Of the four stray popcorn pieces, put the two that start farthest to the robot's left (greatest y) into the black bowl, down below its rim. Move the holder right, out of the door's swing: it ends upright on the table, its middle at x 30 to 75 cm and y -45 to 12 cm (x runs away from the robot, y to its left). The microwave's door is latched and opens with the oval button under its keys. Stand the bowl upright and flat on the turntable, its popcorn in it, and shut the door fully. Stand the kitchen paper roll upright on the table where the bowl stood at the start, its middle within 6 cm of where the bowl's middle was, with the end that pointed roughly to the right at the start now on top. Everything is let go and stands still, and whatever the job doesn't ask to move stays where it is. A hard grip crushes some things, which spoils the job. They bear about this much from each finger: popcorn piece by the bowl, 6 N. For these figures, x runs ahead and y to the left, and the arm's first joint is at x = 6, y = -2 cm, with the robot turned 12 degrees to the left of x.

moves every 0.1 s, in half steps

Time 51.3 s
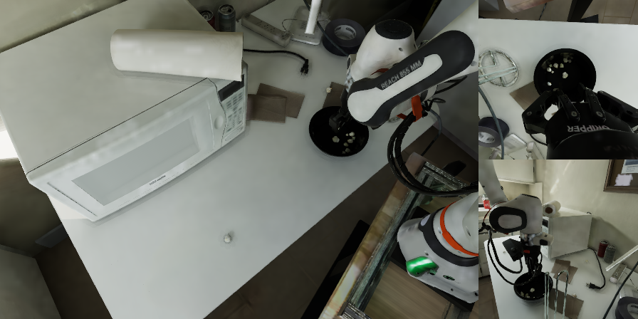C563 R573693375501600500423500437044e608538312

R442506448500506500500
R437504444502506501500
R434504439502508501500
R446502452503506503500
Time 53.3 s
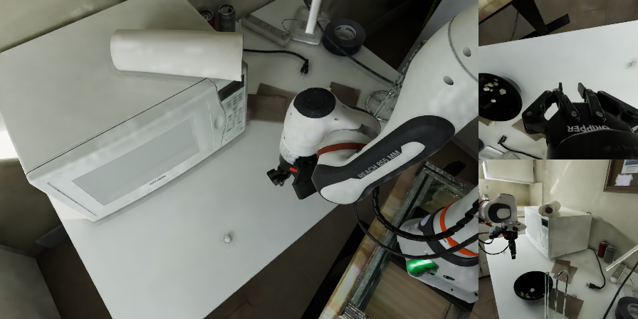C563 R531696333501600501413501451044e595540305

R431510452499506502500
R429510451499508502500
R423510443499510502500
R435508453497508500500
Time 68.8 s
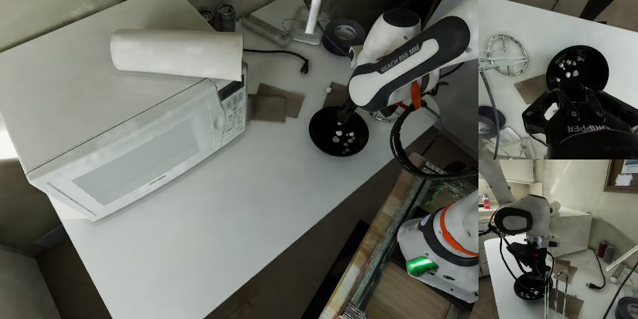C563 R579693384500600500434500425043e608539315

R499504502
R499504502
R499504502
R499504502
R499504502
R499504502
R499504502
R487478510510498503460
R472454518520494507460
R442424519533490510460
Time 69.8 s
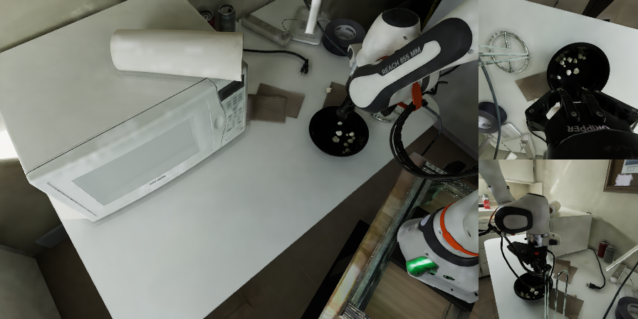C563 R577691386500600505435503424025e608539313

R419400512542486515470
R407408492540488515479
R404424477532490514488
R410442471528492513500
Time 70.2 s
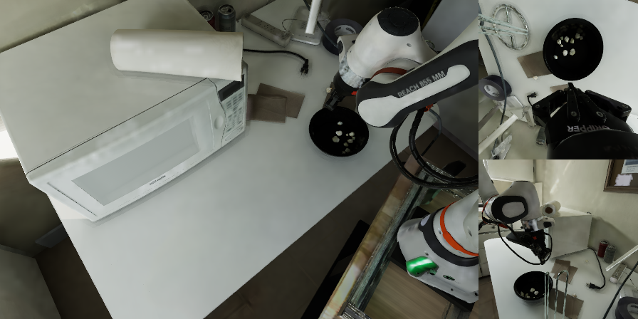C563 R562679386494597522440514421000e612536305

R442462479521494510500
R444478479515496507500
R441488476513498506500
R427490472512498508500
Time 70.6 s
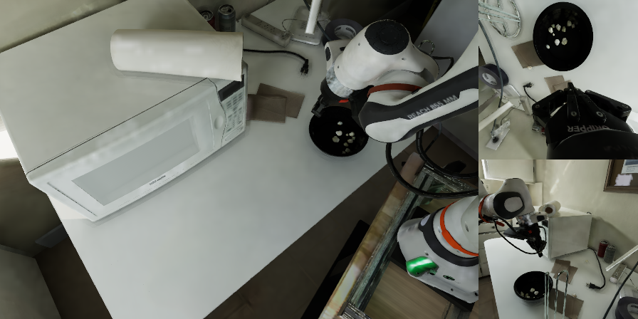C563 R552676380491595529442519421000e611536302

R440492481510498506500
R435494484508498506500
R428498486508498506500
R415502480508498506500
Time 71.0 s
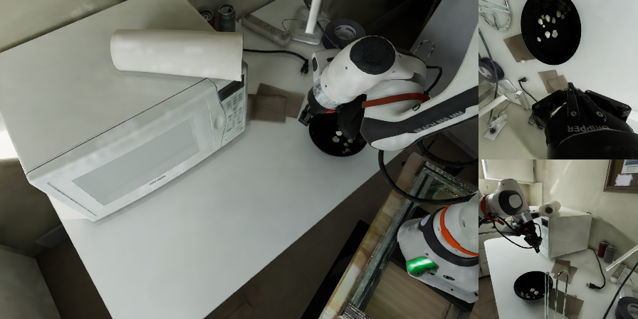C563 R543676375489594534443522421000e609536301

R429504487506500505500
R427510488505500504500
R424514488506500502500
R412518483507498504500
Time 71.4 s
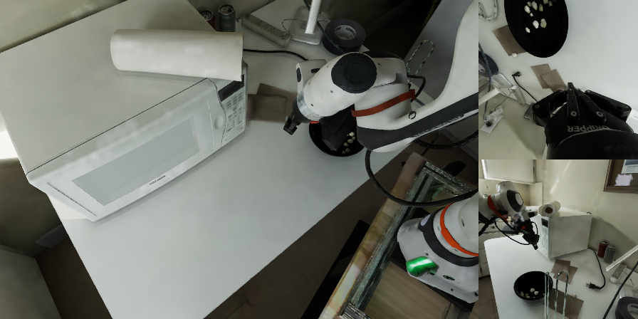C563 R533677370487592537443524421000e606537303

R428516489
R424528491505498504500
R420538490507498504500
R409548486510496503500
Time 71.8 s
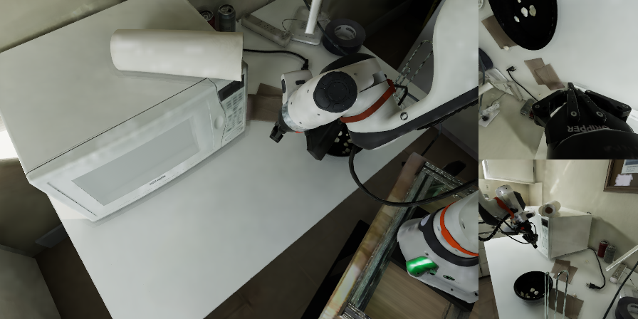C563 R525680368486590541443527422000e601539309

R422542489507496504500
R423552492506496505500
R423562498509496505500
R420574498510496506500
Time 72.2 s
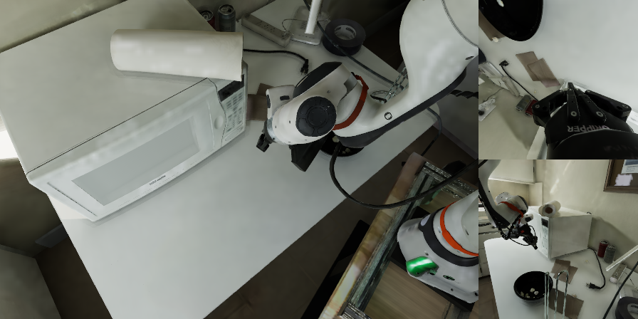C563 R516687366484587546444531423000e594543316

R431562494506496505500
R429568497506496505500
R426570503507494504500
R424574506509494505500
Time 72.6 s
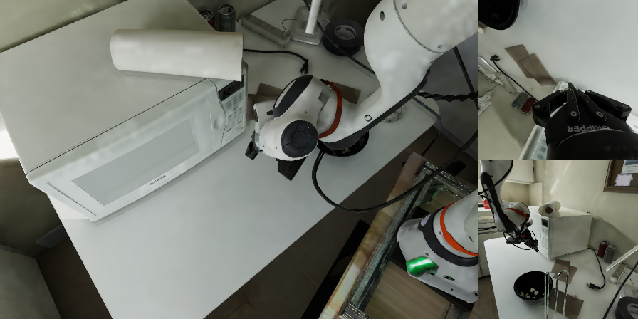C563 R509695367481584551445534424000e587549324

R435564503505496504500
R442552513
R448540524
R453528531
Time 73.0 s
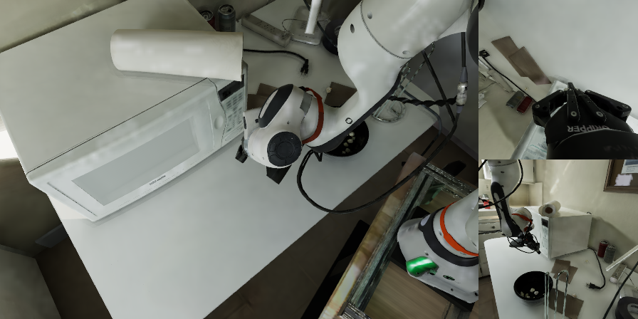C563 R502702369480582553445535424000e580555329

R462522526
R469518524
R473514522
R476512519497494497500
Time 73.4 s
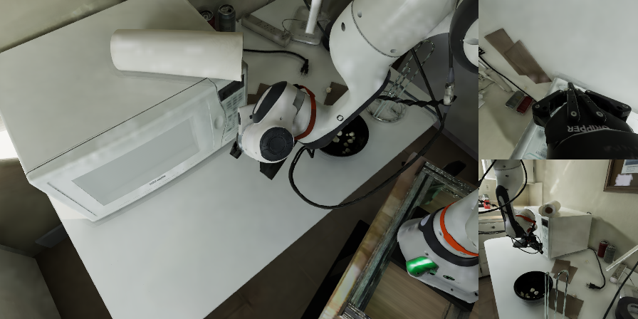C563 R498703373480582553443535425000e579558332

R481510513497494497500
R481510510497494497500
R481510510497494497500
R480510512495494496500
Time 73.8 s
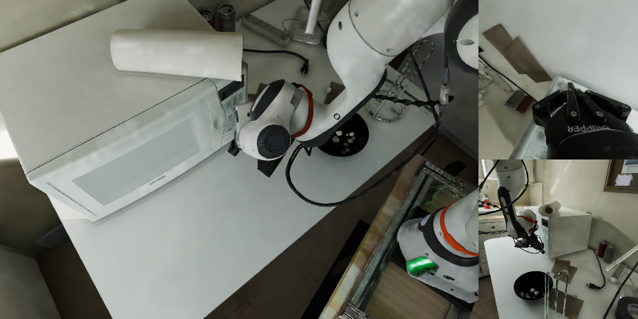C563 R497704375479582554443535425000e578559333

R479508516495494496500
R480506514497494497500
R480506514497494497500
R481504513497494497500
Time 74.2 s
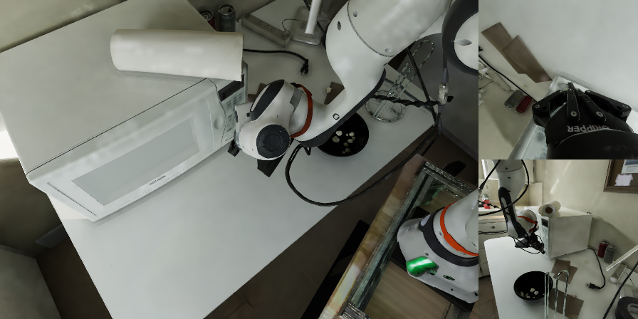C563 R497704375479582554444535425000e578559333

R481504513497494497500
R481504513497494497500
R481504513497496497500
R481502513
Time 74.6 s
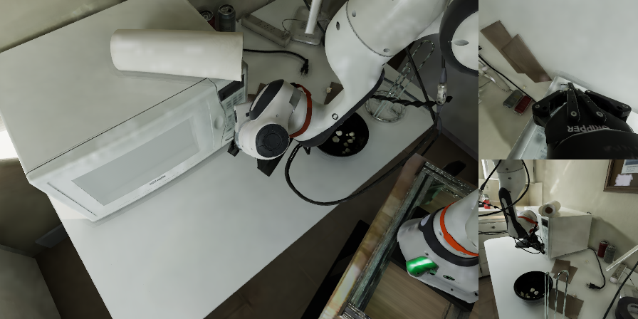C563 R497705375480582553445535424000e578560334

R482500511
R484496510
R485494508
R485494508
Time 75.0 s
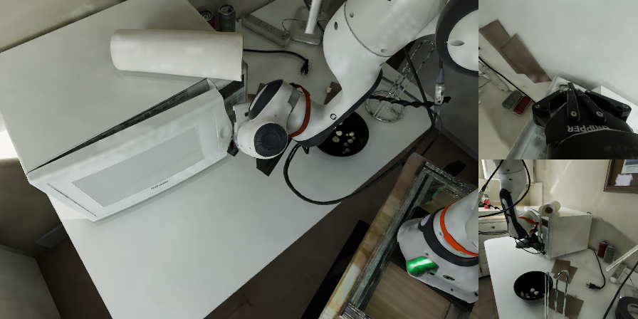C563 R496705376480583553445535424000e577561334

R485492508
R485492508
R486492507
R486492507
R486492507
R486492507
R486492507
R504484485
R525478464
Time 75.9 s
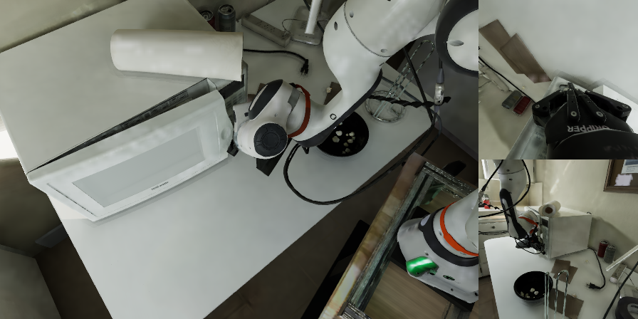C563 R496705375480583553445535424000e577560334

R529476459
R548466441496492499500
R562454430494488498500
R577450421494484495500
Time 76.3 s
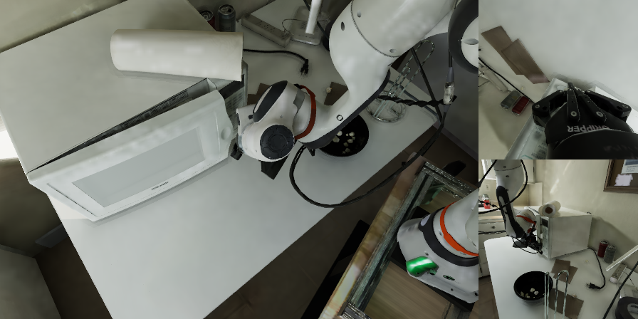C563 R499703370479584550448534422000e580557331

R589428413491476489500
R595410410489466482500
R572384409492474485500
R551362409496482489500
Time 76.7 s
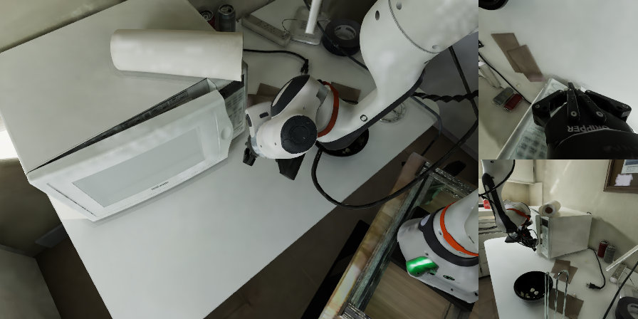C563 R505693360477588542460531414000e588548321

R527352403500490494500
R517350399502494494500
R519354401504496495500
R519358403504498495500
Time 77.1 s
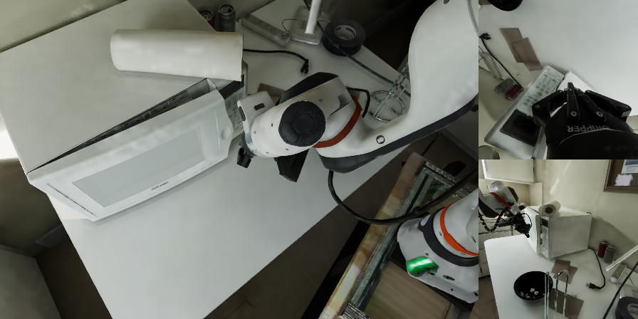C563 R500670347476589540463529412000e599539303

R522362412505498494500
R523366417506498492500
R516370422505494488500
R508374428500490487500
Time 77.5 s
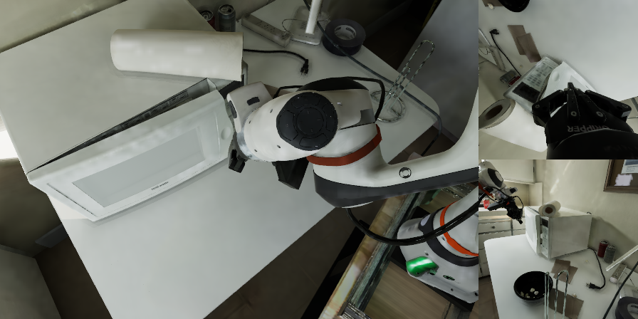C563 R496649335475588540465531412000e611535287

R489382448494478482540
R470388464490470478540
R459420489485462474540
R454450505482458472540
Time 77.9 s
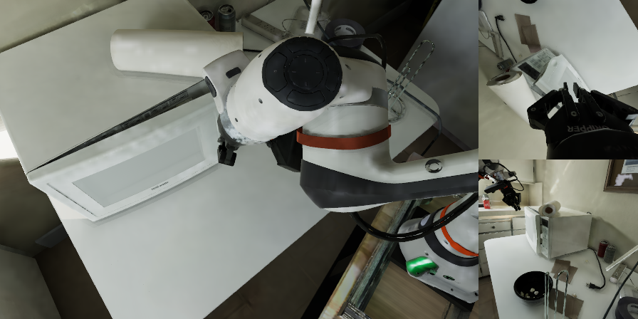C563 R490629331475591535481530407025e617535285

R451486521479456469538
R449510530477454468529
R445526534477452468521
R443530536477452468512
